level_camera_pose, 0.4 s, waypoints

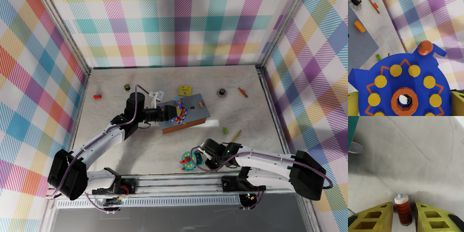R 180 946 270, -15 98 15, 70 0 72, 21. L -2 714 421, 93 28 25, 36 -85 -39, 83. Camera 959, -1 87 49, 100 1 0
R545736318485598515570500572021 L499679355593528525536415461083

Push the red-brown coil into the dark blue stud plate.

R545736318485598515570500572000 L500679356592529525537414464042
